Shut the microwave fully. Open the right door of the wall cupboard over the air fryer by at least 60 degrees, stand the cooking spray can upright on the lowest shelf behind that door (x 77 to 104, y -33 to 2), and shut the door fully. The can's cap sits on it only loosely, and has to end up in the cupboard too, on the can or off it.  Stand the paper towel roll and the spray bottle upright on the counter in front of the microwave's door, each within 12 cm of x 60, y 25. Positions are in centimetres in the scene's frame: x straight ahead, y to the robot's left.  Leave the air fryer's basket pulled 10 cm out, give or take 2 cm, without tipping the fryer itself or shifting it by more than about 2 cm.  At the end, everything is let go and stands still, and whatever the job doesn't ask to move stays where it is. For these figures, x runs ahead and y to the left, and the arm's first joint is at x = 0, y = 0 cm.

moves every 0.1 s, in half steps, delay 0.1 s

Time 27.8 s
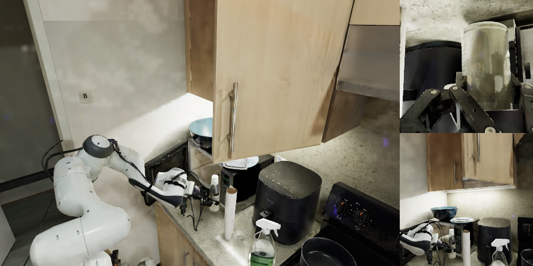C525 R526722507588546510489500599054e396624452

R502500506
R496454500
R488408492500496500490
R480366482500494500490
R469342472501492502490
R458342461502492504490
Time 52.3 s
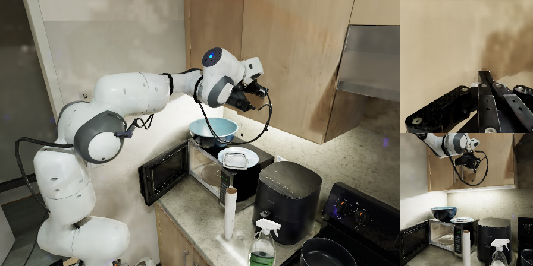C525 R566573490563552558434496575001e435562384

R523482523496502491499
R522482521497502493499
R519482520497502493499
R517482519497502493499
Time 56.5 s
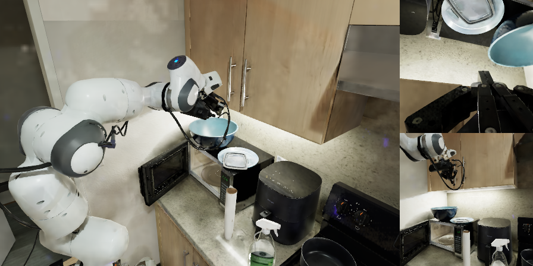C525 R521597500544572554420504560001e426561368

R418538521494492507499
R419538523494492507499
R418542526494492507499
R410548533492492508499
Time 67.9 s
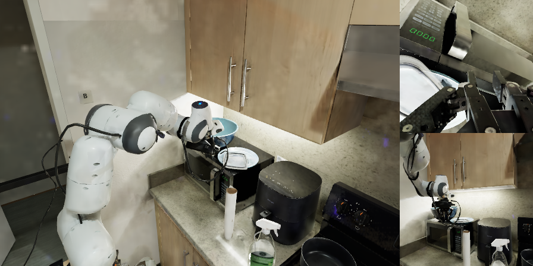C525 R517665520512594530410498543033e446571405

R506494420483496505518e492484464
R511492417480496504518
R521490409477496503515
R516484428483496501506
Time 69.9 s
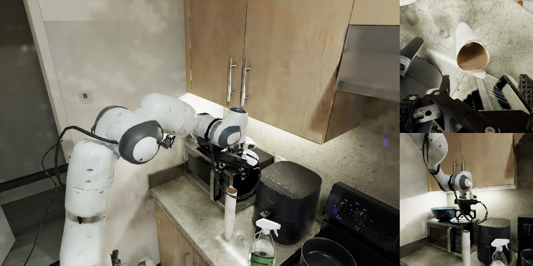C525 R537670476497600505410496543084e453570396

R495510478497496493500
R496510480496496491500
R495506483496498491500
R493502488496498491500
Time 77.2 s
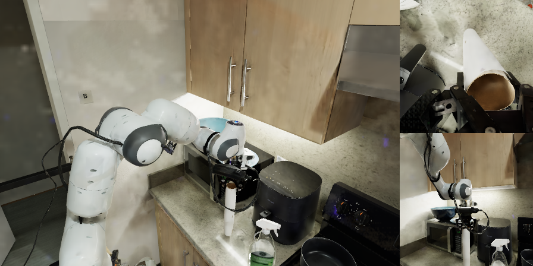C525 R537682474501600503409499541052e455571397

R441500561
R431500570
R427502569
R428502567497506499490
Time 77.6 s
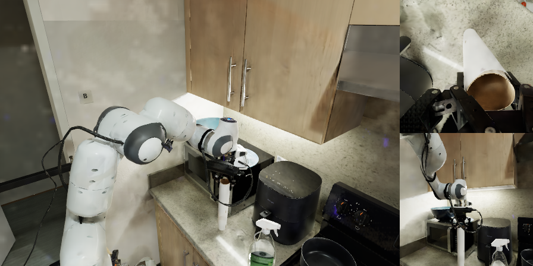C525 R528682484500600504408498539052e453571399

R431504563497506497490
R432504561497506497490
R434504560497506497490
R437504561496506495490e502508516
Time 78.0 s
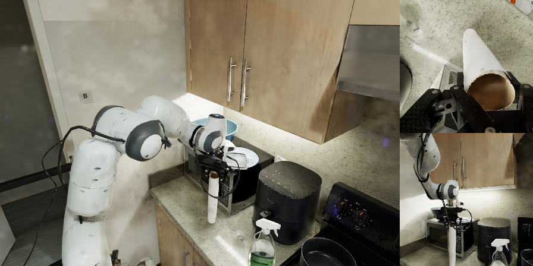C525 R515682496499600505408497540052e452572402

R439504562496504495490e507510517
R442504563496504495490
R444504562497506497490
R445502562497506497490
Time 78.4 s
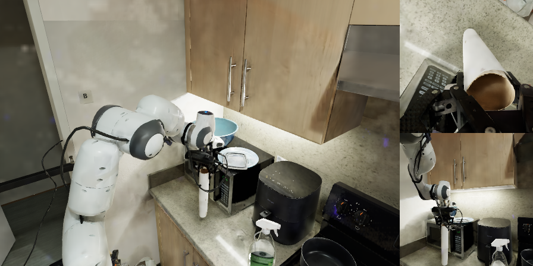C525 R505682505499600505408497540052e452572404

R443502565496504495490
R439502567494504496490
R437504567494504496490
R439504567494504496490
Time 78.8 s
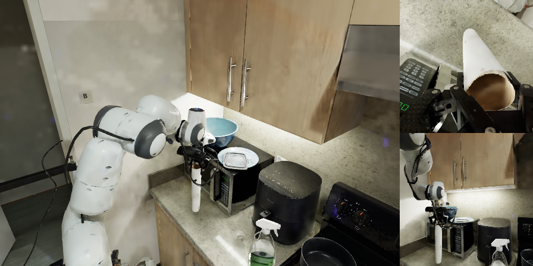C525 R493682517499600505408497539052e452575409

R440504568496506495490
R440504568496506495490e514530540
R440504568496506495490e515532541
R440504568494504496490
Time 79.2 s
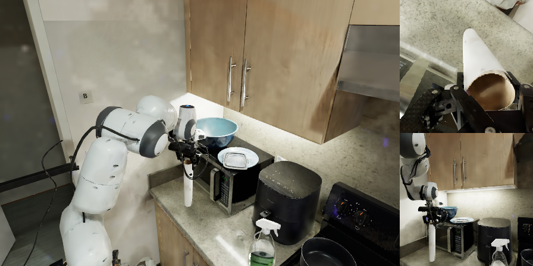C525 R484681526499600505408497540052e452577413

R443506567494504496490
R448508563496504495490
R459508552496506495490
R471518540496506495490
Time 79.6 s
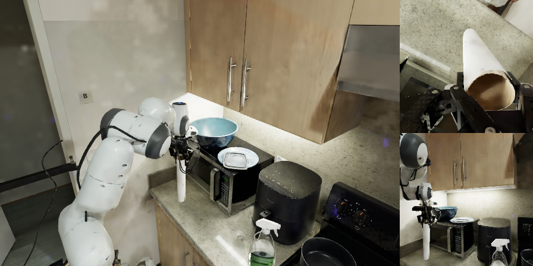C525 R475682535499600505408497540052e453581418

R482526529498506494490
R488530522498504494490
R491530519498504494490
R492526518499504492490
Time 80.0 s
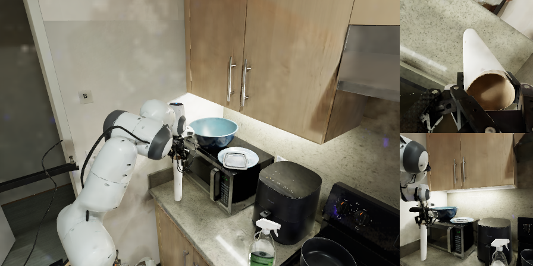C525 R471685538498600504408496540052e454584422

R496520517499504492490
R499518513499504492490
R502520510499504492490
R506522508499504492490
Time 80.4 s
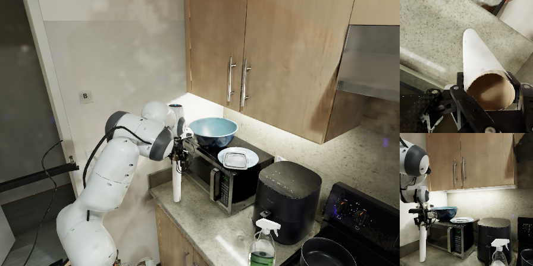C525 R470687539498600504408497540052e454585423

R506522508501504491490
R506520508501504491490
R505516507501504491490
R505512507501504491490
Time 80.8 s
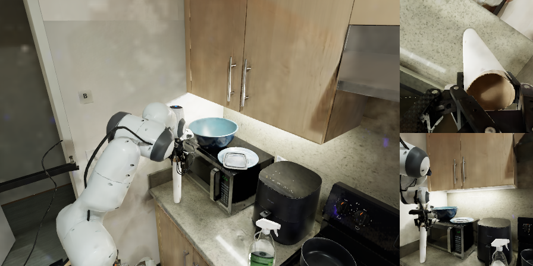C525 R471689539498600503408497540052e455586424

R503510507501504491530e500504504
R502508506501504491530e500504504
R500508506501504493530
R500506506500504496521
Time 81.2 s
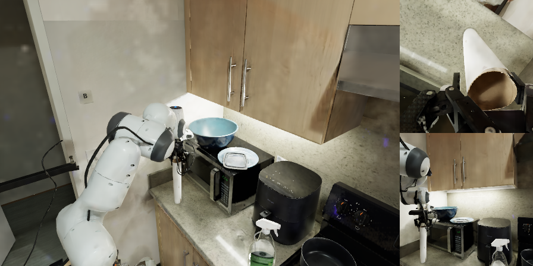C525 R471689540500600503409498541073e455587424

R502506504500504496513
R501504502
R499502503
hold
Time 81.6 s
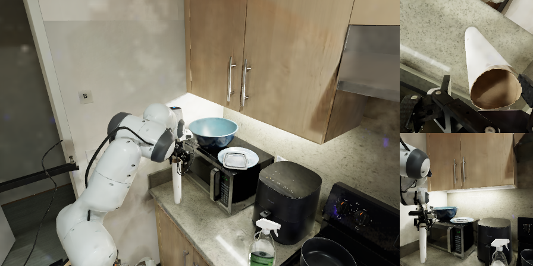C525 R471690540501600504409500542082e455587424

hold
hold
hold
hold
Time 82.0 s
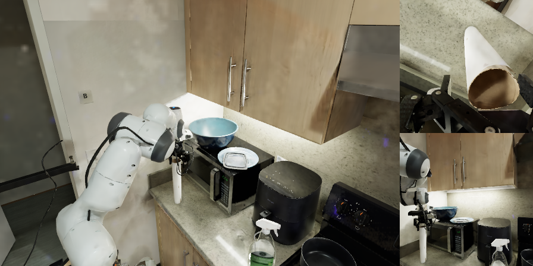C525 R471690540501600504409500542082e455587424

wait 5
R501452497
R500404496
R505364481498496501500
R510340461496492502500
R527374435497482503500
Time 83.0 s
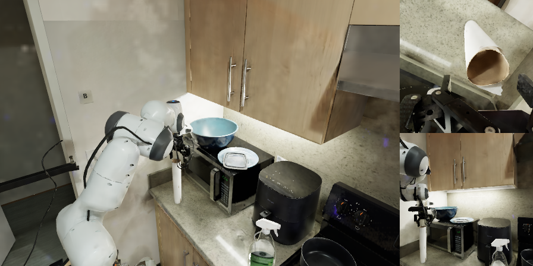C525 R472676541503600505409500542082e453584421

R543418415497474503500e493448427
R553460402495470504500e502454426
R538490415493476505500
R536502414493476505500
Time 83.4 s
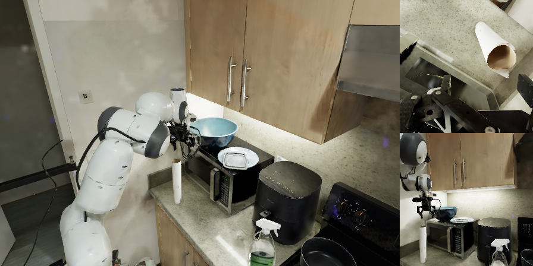C525 R482665532503600505405501532082e453578413

R531504413495472504500
R537500407497468503500
R530496421498474501500
R535496418500474500500
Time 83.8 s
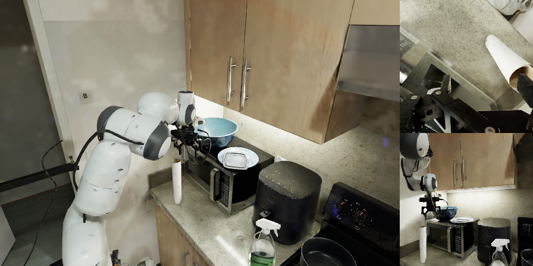C525 R489666523501600504402500522082e454575408

R535496416500472500500
R542496409500470500500
R533496423500476500500
R535498423500476500500e476474454
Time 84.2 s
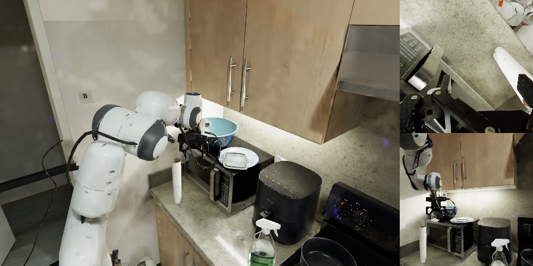C525 R497665514501600504401500511082e453572403

R536498420500472500500e477474455
R543500415501470502500
R535500427501476502500
R537500426501474502500
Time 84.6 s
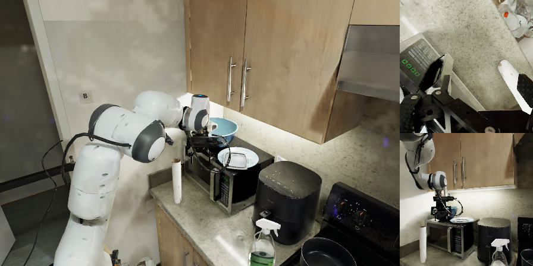C525 R505665504500600503400500499082e452570398

R536498425500472500500
R542498418500470500500
R532498431502476499500
R534498430502476499500
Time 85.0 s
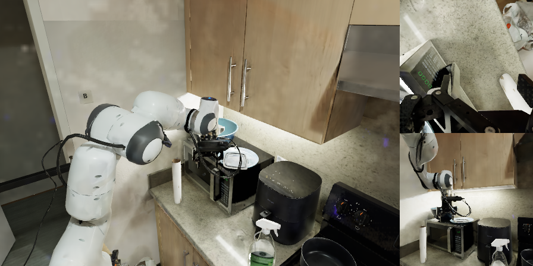C525 R513665495499600503401499488082e452569394

R537498426502472499500
R542498420502470499500
R533498432502476499500
R534498432502476499500
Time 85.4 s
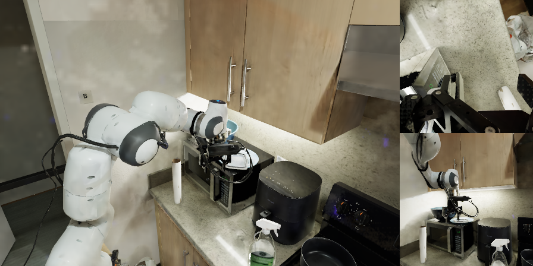C525 R521665485499600503403499476082e451568391

R535498429500474500500
R544498423500470500500e487490475
R533498434500476500500e488492477
R534498432500474500500
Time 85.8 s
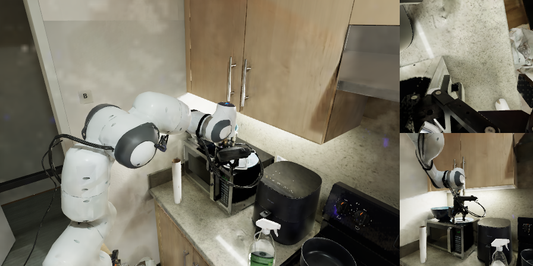C525 R529665476499600503406500466082e451568388

R537500428500472500500
R544502423500470500500
R534502436498474501500
R536502435499474503500
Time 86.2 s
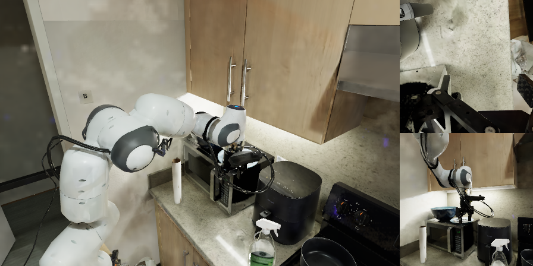C525 R537665467499600503410501456082e452567385

R539502432499472503500
R547502424499468503500
R540502436499474503500
R543500437500474504500
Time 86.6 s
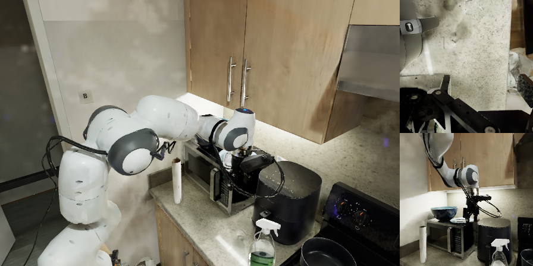C525 R544665457500600503416501446082e453568383

R547500437500470504500e533514465
R554498432500468504500e540518460
R544498445502474506500
R545504447502476506500
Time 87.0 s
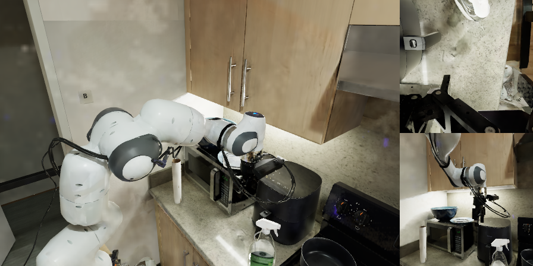C525 R553665446500600501423501436082e457569378

R547508446502476506500
R549510441502474506500
R542508450502478506500
R535516455502484506500
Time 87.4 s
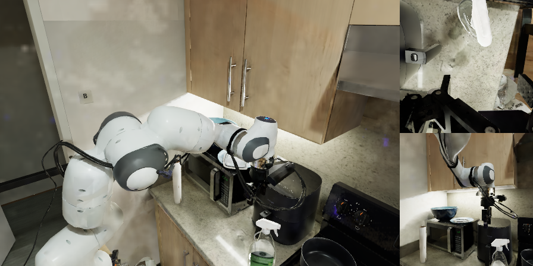C525 R559667439500600501429501430082e461571375

R530520464502488506500
R524522468502490506500
R519520473502492506500
R517516478502492506500
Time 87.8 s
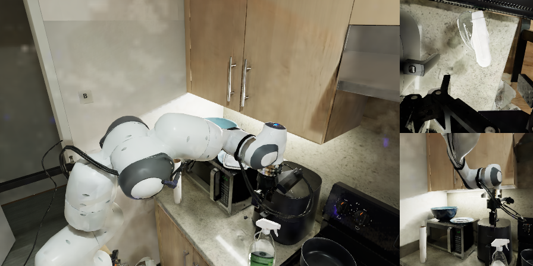C525 R564671433499600501430500428082e464574372

R516512480503492503500
R513510484503492503500
R511510485503492503500
R511510485503494501500
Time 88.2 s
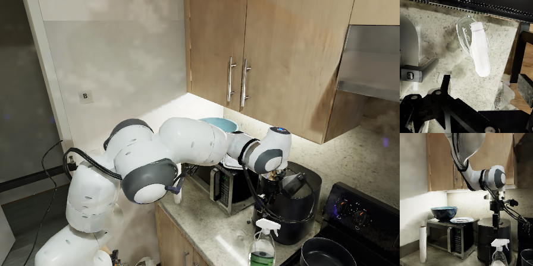C525 R565672431498600501431500428082e466575371

R513510484503494501500
R512506488503494501500e513512484
R510504492503494501500e511510485
R506502498503494503500
